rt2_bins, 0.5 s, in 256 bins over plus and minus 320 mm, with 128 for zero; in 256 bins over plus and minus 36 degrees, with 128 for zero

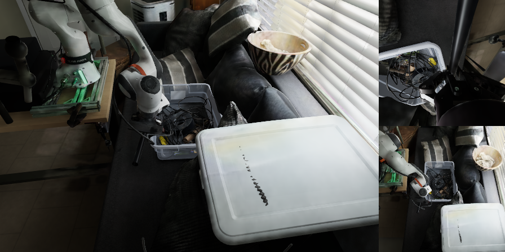R 289 -300 -108, -15 40 -90, -95 19 25, 25. Camera 366 -1152 624, 11 75 -66, 99 -15 0

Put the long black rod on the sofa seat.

0 99 105 105 131 123 141 255
